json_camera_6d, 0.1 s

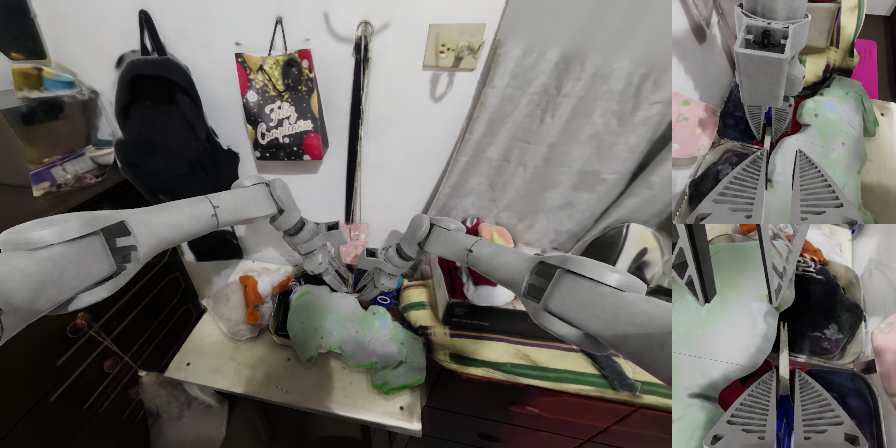R 77 227 876, -44 63 65, 1 -71 70, 21. L 18 169 779, 47 67 57, 4 63 -77, 35. Base. Camera 766, 0 -81 -59
{"right": {"position": [0.077, 0.227, 0.876], "rotation": [-0.900, -0.313, -0.304, 0.011, -0.713, 0.701], "gripper": 0.021}, "left": {"position": [0.018, 0.169, 0.779], "rotation": [0.881, -0.386, -0.275, 0.037, 0.634, -0.772], "gripper": 0.035}, "base": [0.000, 0.000, 0.000]}

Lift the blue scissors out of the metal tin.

{"right": {"position": [0.077, 0.228, 0.875], "rotation": [-0.900, -0.314, -0.304, 0.011, -0.712, 0.702], "gripper": 0.008}, "left": {"position": [0.018, 0.169, 0.778], "rotation": [0.880, -0.386, -0.276, 0.036, 0.634, -0.773], "gripper": 0.034}, "base": [0.000, 0.000, 0.000]}
